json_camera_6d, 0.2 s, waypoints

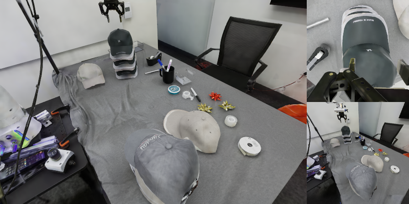R -233 -492 917, 1 66 75, -100 0 2, 70. Camera 617, -6 -74 -67
{"arm": {"position": [-0.233, -0.492, 0.917], "rotation": [-0.014, 0.747, -0.665, -1.000, -0.001, 0.020], "gripper": 0.070}}

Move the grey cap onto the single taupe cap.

{"arm": {"position": [-0.225, -0.413, 0.869], "rotation": [-0.222, 0.530, -0.819, -0.972, -0.055, 0.228], "gripper": 0.069}}
